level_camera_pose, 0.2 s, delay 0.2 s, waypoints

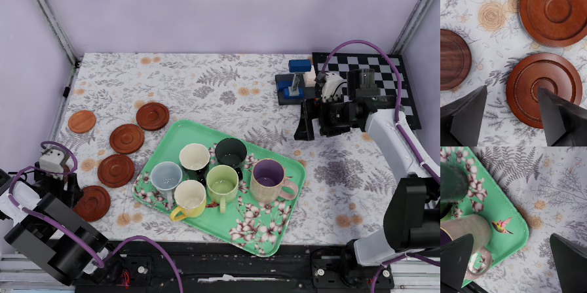R 223 792 510, -50 75 44, 86 33 40, 89. L -432 880 389, 23 68 70, 94 1 -33, 56. Camera 948, -2 86 51, 100 2 0
R556698378450575544586533540089 L392720347523568570594501467056

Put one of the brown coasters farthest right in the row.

L394722346528565571593499464056
